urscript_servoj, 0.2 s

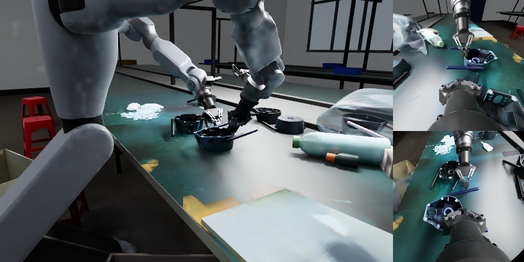R joints -145 -45 85 84 57 -12 -51, 478 -129 37, -5 53 -84, 100 -4 -9, 7. L joints 153 61 -83 -75 -68 -6 35, 507 -40 16, -3 -74 -67, -100 4 -1, 0. Camera -115 -945 343, 47 84 -28, 87 -49 0
servoj([-2.5388, -0.7833, 1.4833, 1.4625, 0.9862, -0.2100, -0.8946]) # right
rq_move(236) # right
servoj([2.6736, 1.0561, -1.4403, -1.3038, -1.1825, -0.1124, 0.6024]) # left
rq_move(255) # left

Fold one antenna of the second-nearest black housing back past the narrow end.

servoj([-2.5384, -0.7799, 1.4833, 1.4674, 0.9848, -0.2111, -0.8930]) # right
rq_move(255) # right
servoj([2.6750, 1.0763, -1.4428, -1.3028, -1.1932, -0.0997, 0.5940]) # left
